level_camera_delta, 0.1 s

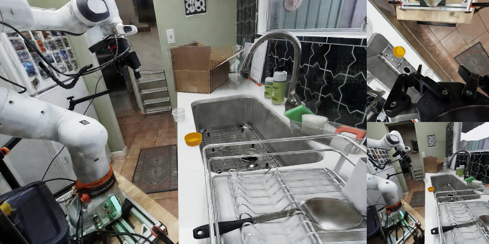R -240 161 801, 17 98 -7, -75 18 64, 88. Camera 676, -6 44 90, 99 13 0

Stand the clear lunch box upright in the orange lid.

R530530519502500504500
